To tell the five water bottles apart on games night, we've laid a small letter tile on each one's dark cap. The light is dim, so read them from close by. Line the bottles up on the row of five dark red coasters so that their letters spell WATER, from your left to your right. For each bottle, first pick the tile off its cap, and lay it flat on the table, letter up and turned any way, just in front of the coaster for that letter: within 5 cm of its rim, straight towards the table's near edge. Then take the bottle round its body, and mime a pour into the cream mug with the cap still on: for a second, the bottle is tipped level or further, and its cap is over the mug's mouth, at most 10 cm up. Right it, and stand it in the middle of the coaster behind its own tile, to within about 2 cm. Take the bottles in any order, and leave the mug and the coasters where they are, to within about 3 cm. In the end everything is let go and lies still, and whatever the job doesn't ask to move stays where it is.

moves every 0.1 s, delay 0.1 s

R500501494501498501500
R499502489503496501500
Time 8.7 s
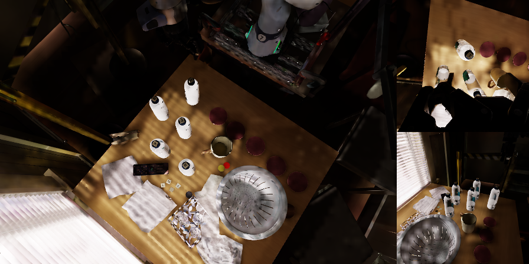C577 R491662354513599492591485460088e577559423

R498506472506490503500
R496508457509485505500
R493512438512478508500
R490516425514473509500
R488520417514470508500
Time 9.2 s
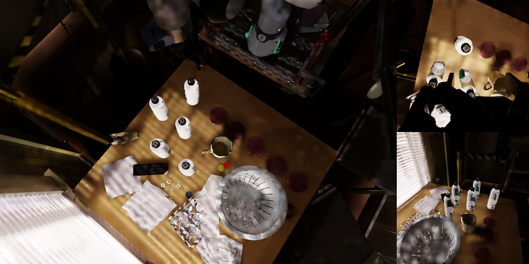C577 R494664339508600502597493476088e572560414

R486522413514469508500
R483524411512468506500
R482524411510468505500
R483523410508467504488
R483523410507467503488
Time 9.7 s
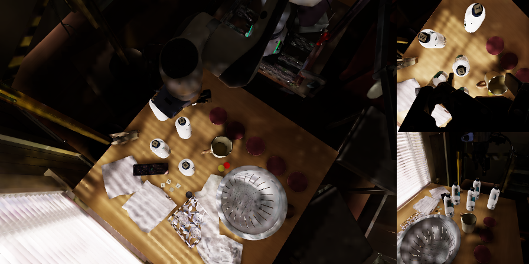C577 R494673308497599515599501514085e562564388

R485523410505467502475
R486523410503467501484
R488523417502469500469
R488523422501470499479
R489522437501476499484
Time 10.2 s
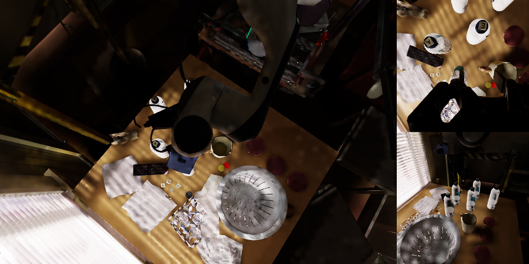C577 R493682280491598515588501548051e556574368

R489522450500481499494
R490519467500487500500
R491515479500492500500
R492508487500495500500
R493501491499496501500
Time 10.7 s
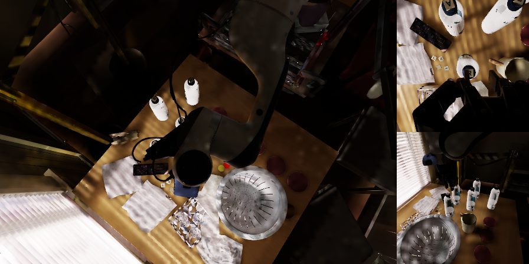C577 R492691267490598514578499563040e552584357

R494497492499497501500
R494496493
R494496494
R495497494
R495498495
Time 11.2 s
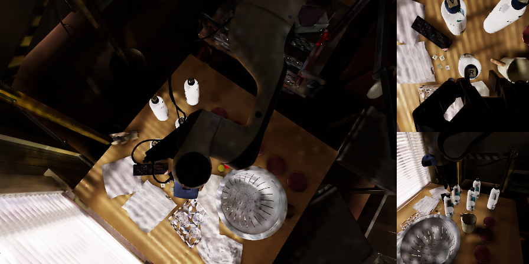C577 R491691266489598514577500564040e551585357

R496499497
R498501498
hold
hold
hold
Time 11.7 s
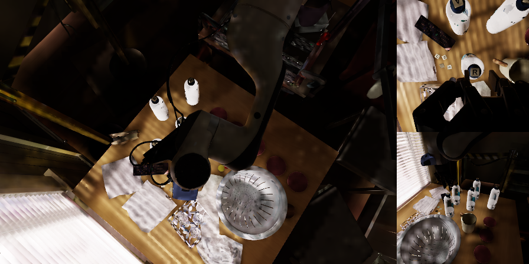C577 R490691265489598513576500565040e551586356

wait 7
R500505501
R499510501
R498516501
R497521500
R497517500
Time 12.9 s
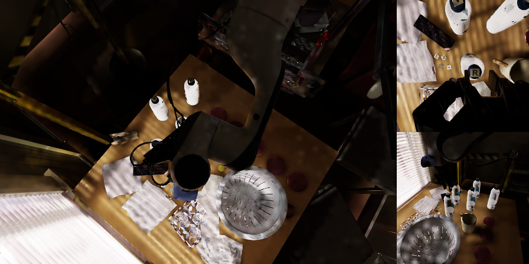C577 R490693265489598514576500565040e550587356

R498512500
R499505499
hold
hold
hold
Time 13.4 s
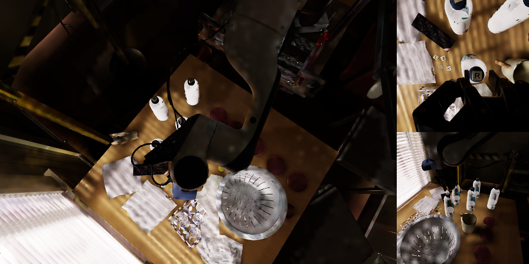C577 R489696265489598513576500565040e550588355

hold
hold
hold
hold
R501509501500501500487
R500516501500501500487
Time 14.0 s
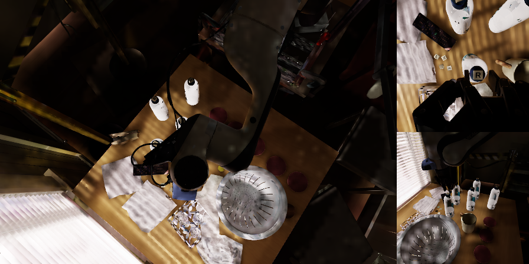C577 R489696264489598513576500565037e550588355

R500516501500501500491
R500512501
R500507501
R500503501
R500503501
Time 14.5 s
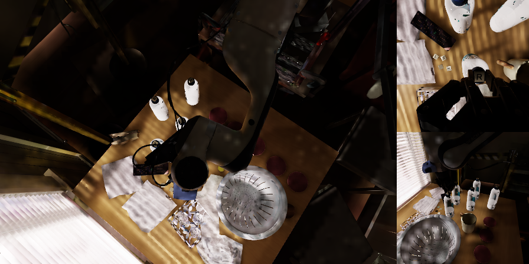C577 R489699264489598513576500565028e549589354

R500503501
R500502501500501500472
R500500501500501500472
R500501502500501500476
R501501502500501500482
R501501502500501500482
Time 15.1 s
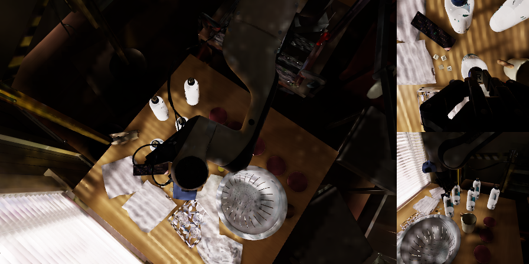C577 R489699264489599513576500565018e549589354

R501501502500500500482
R501501502
R501501502
R501501502
R501501502
R501501502
R501501502
R500501502
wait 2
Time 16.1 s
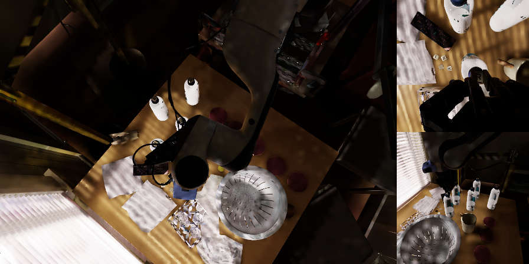C577 R489699264489599513576501565018e550589354

hold
R500494501
R500486501
R503477506501502500490
R506467511502503499490
R515470527503507499490
R525475543505510499490
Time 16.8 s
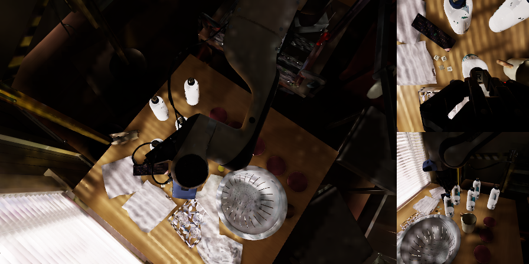C577 R489696266489599513578501563018e551586356

R537490561506514500490
R545503573507517501490
R549515579507518502490
R549523580505519503490
R548529579503519504490
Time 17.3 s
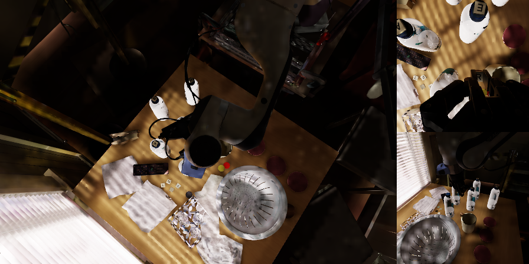C577 R503703289493597524589496545018e556577364

R546531578502519504490
R546533575501518504490
R545534573501518504490
R544535570499518503490
R542537567498518503490
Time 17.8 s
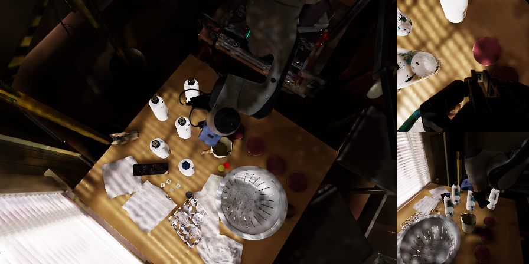C577 R521721318496596529598498522018e560571370

R540538564496517502490
R538539561494517502490
R532538550492514502490
R526538541490512501490
R515538524492508501490
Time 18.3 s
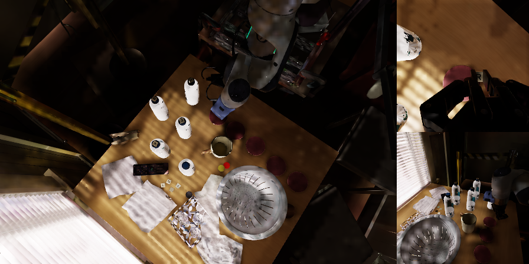C577 R537738342500598521600499502018e560572370

R505539511495505501490
R497533500498503501490
R492528494
R490519490
R489511487
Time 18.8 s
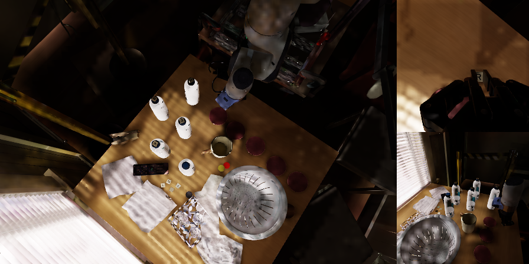C577 R541749348501598517600499498018e557578363

R489506486
R489503486
R490502487
R490502488
R492502491
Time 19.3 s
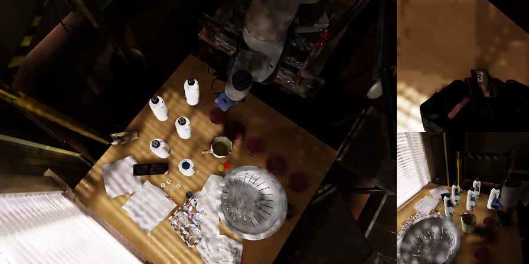C577 R540750346501599517600500498018e556580361

R495502495
R498502499
hold
R502500501
R502499501
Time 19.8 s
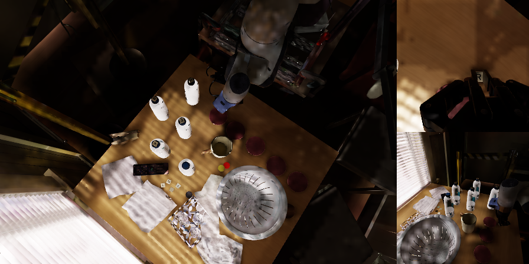C577 R537751344500599517600500497018e556581360

R502498501
R501498500
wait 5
R500500500
R500503500
R500502500500500500516
R500501500500500500516
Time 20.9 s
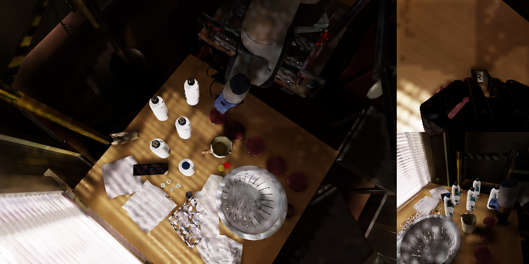C577 R538751344500598517600500497018e556580360

R500494500500500500516
R499486500500500500508
R498473495501498500500
R497460491502497500500
R492452475506490500521
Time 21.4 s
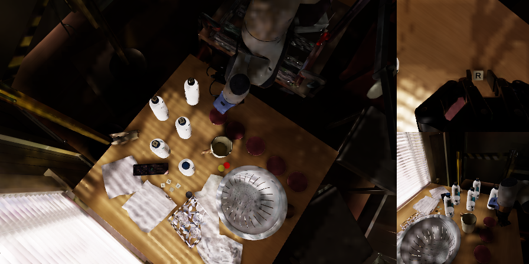C577 R538749344501598519600500497034e557579362

R488448462508484500521
R484447446510477501534
R481449437511472503525
R478453431511469505531
R475457428511467507523
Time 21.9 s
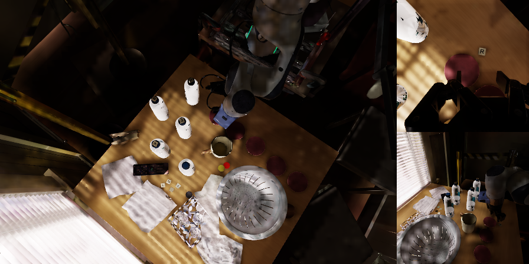C577 R533728326495595530598499521074e563571370

R473463426511465510514
R470468424512465511505
R469476422512464513500
R467483419513465513500
R464490416513465515500
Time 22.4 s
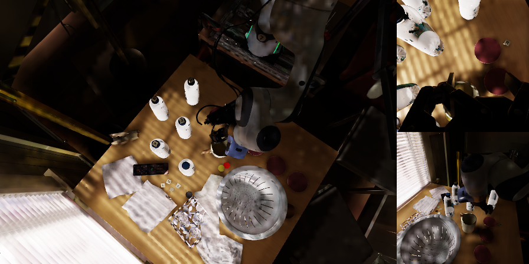C577 R524710299470589533580504560088e567574365

R461495414514465515500
R455503415515467516500
R451509417515468517500
R450517428514473516500
R451522438513477516500
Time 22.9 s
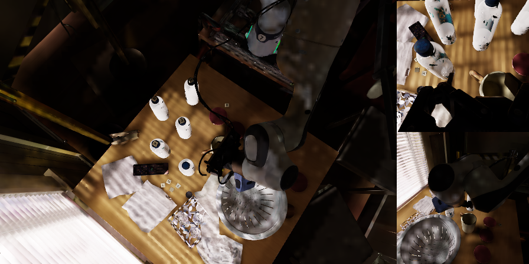C577 R511706273444578529551504586088e568586351

R460522453511483513500
R470519464509487511500
R482513474506491508500
R489507481503493506500
R494504485502494505500
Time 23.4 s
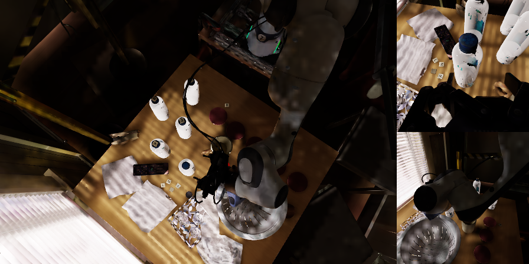C577 R501712263435570529540500592088e567598342

R495502488502495505500
R496503490502495505500
R496504491502495505500
R498506493501496504500
R498506494501498502500
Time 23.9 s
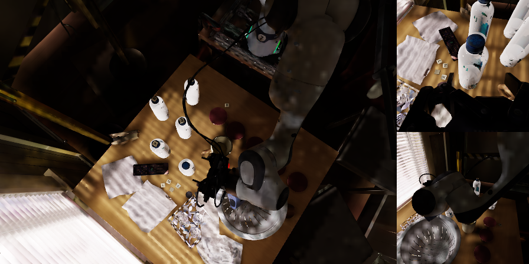C577 R500711261431567528537499593088e568600341

R498504496
R498501497
R498499499
hold
hold
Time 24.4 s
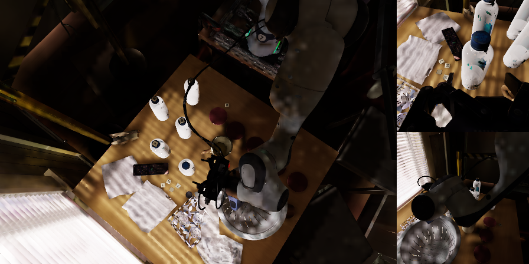C577 R499712260430566527536500593088e569602339

R501500502
R501500502
R501500502
R501500502
R501500502
R501500502
R502500502
R502500502
R503500502
R503500502
R498502503
R493503505
R482509509
R472514512
R468517512
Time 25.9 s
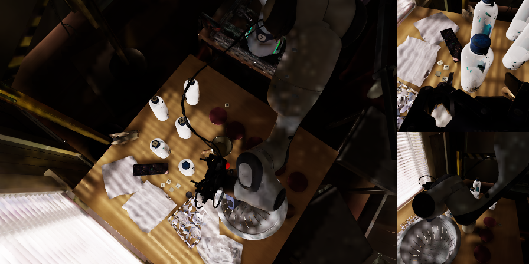C577 R496714262431567528537499593088e567602339

R466517511
R470516508
R475514505
R484511501499498502460
R490508498499498502460
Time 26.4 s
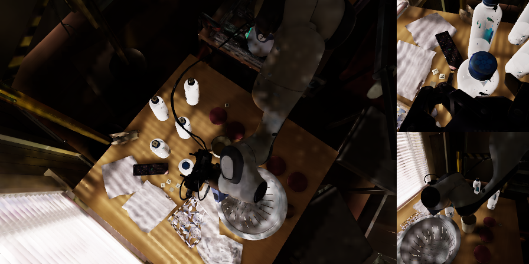C577 R487718267433568529538499592086e563603340

R494506496499498502460
R496504495499498502460
R497504495500498502460
R498504495500498502460
R499496495499499502460
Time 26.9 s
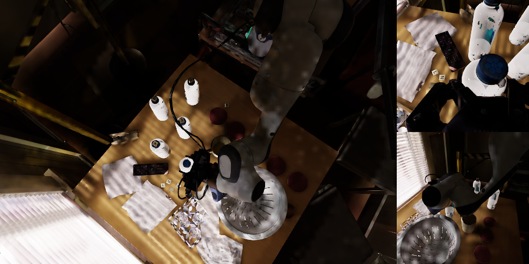C577 R486718267433568529538499593062e562603340

R499489495499499502460
R499471493499500498490
R498452492498502494490
R499435493496506483490
R501424498495510473490
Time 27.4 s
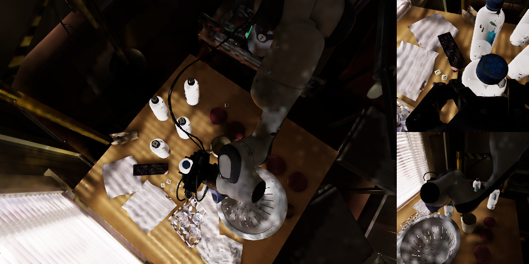C577 R486712265436572528538498592062e560599343

R507428509497510464490
R513436518499508459490
R525455529502505456490
R535472535504502455490
R548490537506500455490
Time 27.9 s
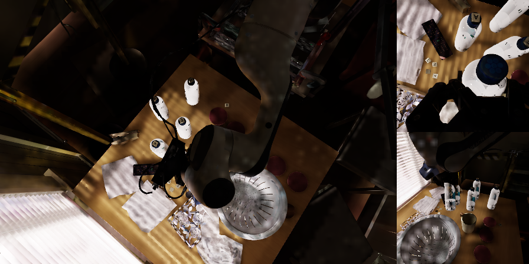C577 R489691271476592531544481588062e552589352

R556501537506499454490
R564510531505499454490
R568516526504500455490
R571522518503502455490
R573527514502503456490
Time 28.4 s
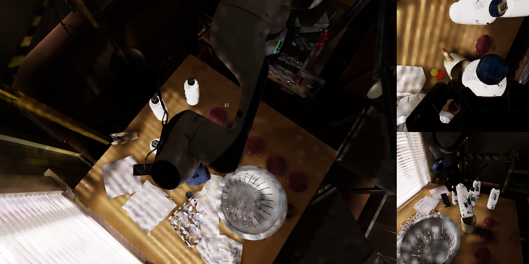C577 R512694286534586538523453585062e542591357

R574529508501504456490
R574529504501506457490
R566524501501506462490
R558519499500506467490
R542510497500504475490
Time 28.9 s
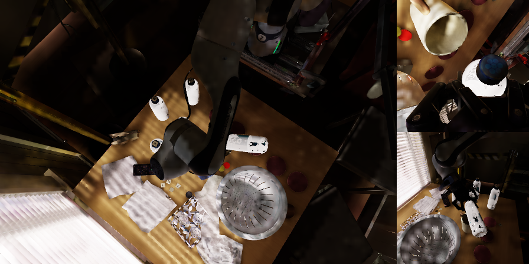C577 R538706289572559535504445584062e534601355

R530502497500503481490
R518495497500502487490
R509491496500502491490
R504490496500501494490
R502490497500501495490
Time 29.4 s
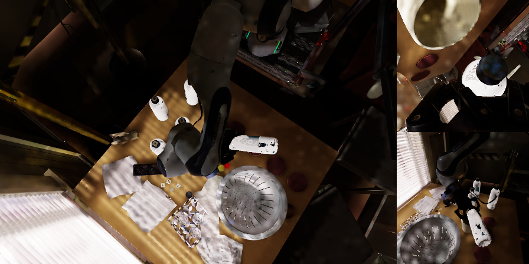C577 R545709289580549534499445584062e531606354

R502491497500500495490
R503491497500500496490
R502493497500500497490
R501497497
hold
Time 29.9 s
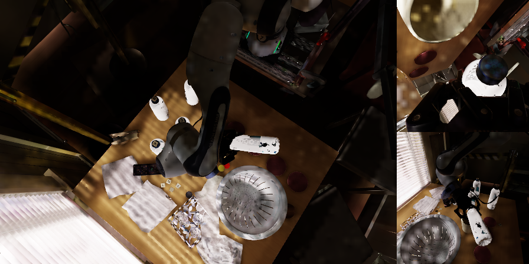C577 R546706289582547533497445584062e530606354

R500502499
R500502500
hold
hold
hold
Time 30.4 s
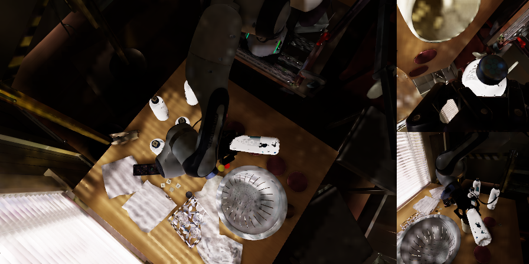C577 R546707288582546533497445584062e531607353

hold
R500497503502501502490
R499495506504502505490
R497490515511504512490
R494484523517507519490
R492479536524510527490
R490477546528511534490
R490478552530513538490
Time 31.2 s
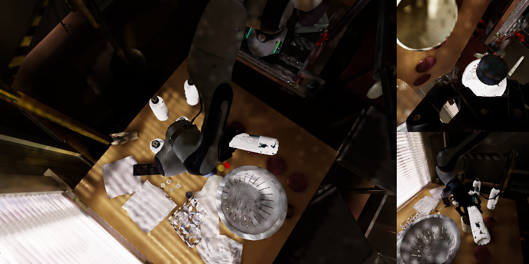C577 R543703293578551536513430571062e534600355

R490480555530514540490
R490484557529515541490
R490488557528516541490
R489493556527516540490
R488495555526516540490
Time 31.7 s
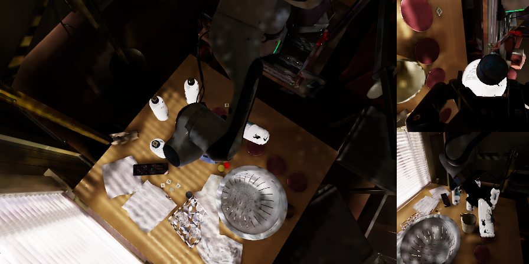C577 R540696309559565548555424536062e545584361

R486499552525516540490
R484502550524516541490
R483506546523516541490
R481509543522516541490
R480515539520516541490
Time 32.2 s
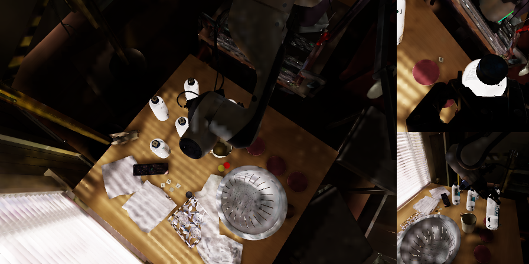C577 R535697324540568562587450499062e553578364

R479519535519516541490
R480527530515513536490
R482533524512511531490
R485538517508506522490
R488539512505503515490
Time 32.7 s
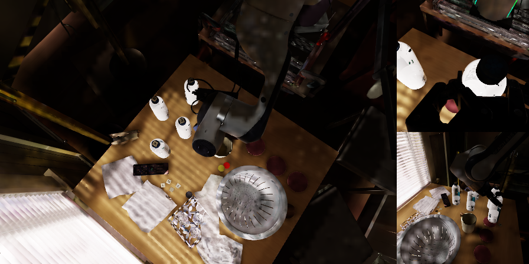C577 R531705333526566570596487476062e555579362

R490534508502501510490
R490527505501500508490
R490516504500499507490
R490508502500499507490
R491503501500499507490
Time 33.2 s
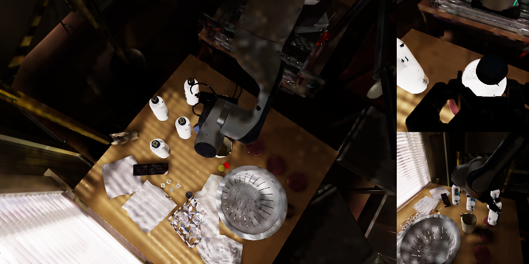C577 R531714334526565571596490474062e554583358

R490501501499498507490
R491501501499498506490
R490501501499498506490
R493500502500499505490
R496500503500499504490
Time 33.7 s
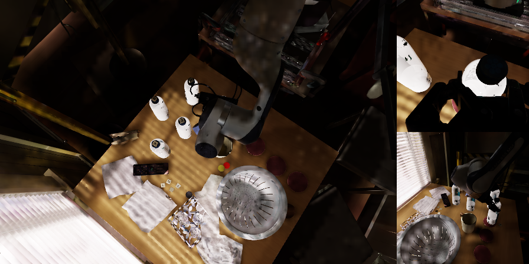C577 R529715334522566572597494475062e554583358

R499499503
R501499503
R502499503
R501498503
R501498502
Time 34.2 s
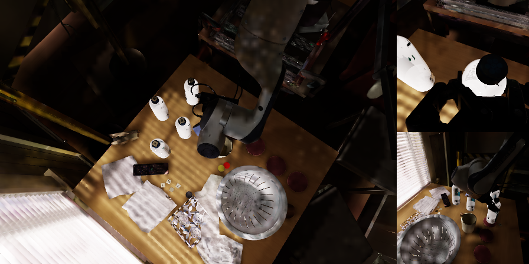C577 R528715334520566572597496476062e555583358

R500497501
hold
hold
hold
hold
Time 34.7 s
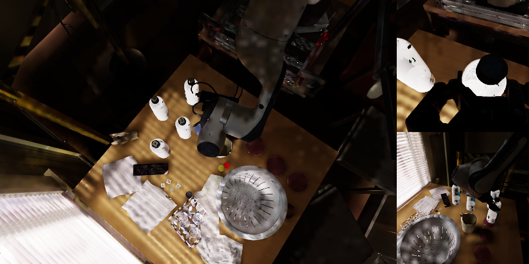C577 R528714335520567571597496476062e555582358

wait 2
R500505500
R500509500
R500510500
R500511499
R499510499500500499527
R499510498501500499527
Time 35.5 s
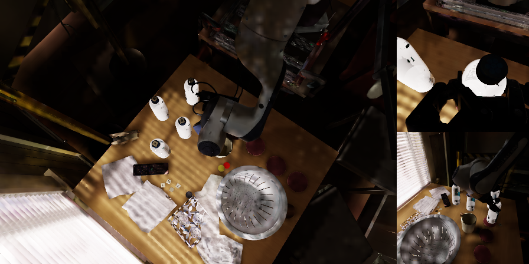C577 R528716335520567571597496476062e555582358

R499508498501500499527
R499507498501500499519
R498499493501500499510
R496491487
R491482470
